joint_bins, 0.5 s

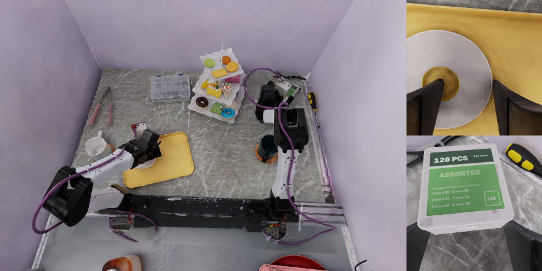R joints 4 130 73 36 47 15, 554 -387 49, 69 -69 -23, -71 -71 0, 90. L joints -28 69 28 -22 -24 -43, 232 235 22, 57 16 -81, 33 -94 4, 60. Camera -161 -13 972, 46 1 -89, 4 -100 1

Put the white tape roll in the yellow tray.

128 128 128 128 128 128 212 128 129 130 127 128 127 171
